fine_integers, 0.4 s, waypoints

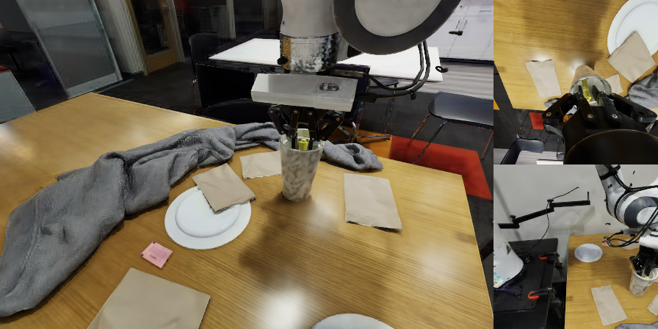R 585 -61 129, -1 -11 -99, 100 9 -2, 30. Camera 483 348 396, 40 -69 -60, -88 -47 -5
58484,-6085,12857,20747,22646,-1352,2965

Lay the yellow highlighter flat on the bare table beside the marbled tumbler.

59002,-7039,12413,20689,22568,-1136,2978
